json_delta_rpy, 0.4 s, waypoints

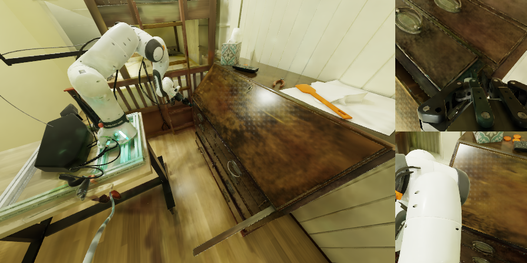R 542 269 -73, 61 -57 -55, 3 71 -70, 15. Camera 231 -669 517, 25 67 -70, 90 -42 -8

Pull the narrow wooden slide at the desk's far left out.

{"arm": {"position": {"x": -68.7, "y": 5.0, "z": -0.1}, "rotation": {"roll": -0.2, "pitch": -0.5, "yaw": -0.5}, "grip": 0.01}}
